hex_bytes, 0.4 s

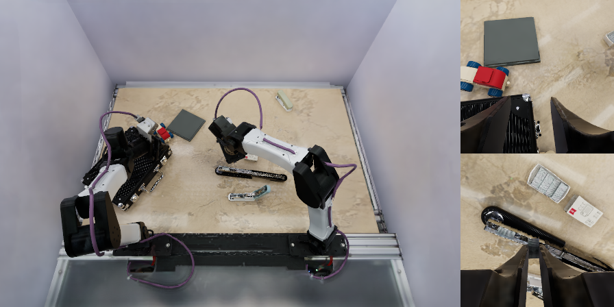R 16 866 443, -7 92 38, 92 -8 38, 11. L -259 826 491, 56 39 73, 79 -1 -61, 49. Camera 957, 0 88 47, 100 0 0

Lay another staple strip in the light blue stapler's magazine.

5DC6936F6A0472E1FCEEA8008008008008008006FA
